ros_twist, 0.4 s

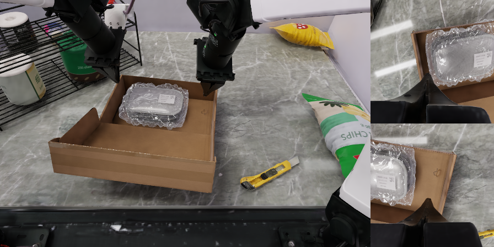R 327 -89 101, 45 10 -89, 2 -99 -11, 0. L 368 124 107, 42 -24 -87, -28 -95 12, 0. Camera -148 -18 495, 68 -4 -73, -2 -100 3

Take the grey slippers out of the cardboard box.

right_twist: {linear: {x: 0.000, y: -0.001, z: -0.076}, angular: {x: -0.12, y: 0.02, z: -0.04}}
right_gripper: {position: 0.000}
left_twist: {linear: {x: -0.005, y: -0.007, z: -0.078}, angular: {x: 0.11, y: -0.01, z: 0.03}}
left_gripper: {position: 0.000}
